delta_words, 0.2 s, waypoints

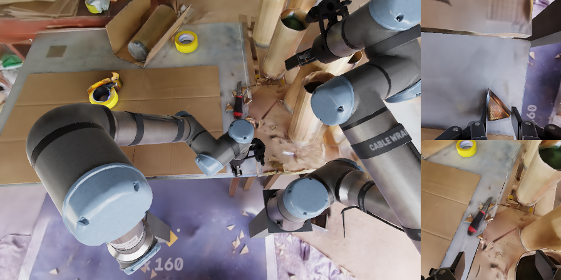R 258 521 520, -19 87 46, 93 0 38, 87. L 83 913 341, 0 100 0, 15 0 -99, 34. Camera 928, -1 89 45, 100 1 0

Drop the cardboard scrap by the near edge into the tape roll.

R right 0 tipaway 0 open 1 L left 1 up 15 near 1 tipaway 0 close 33
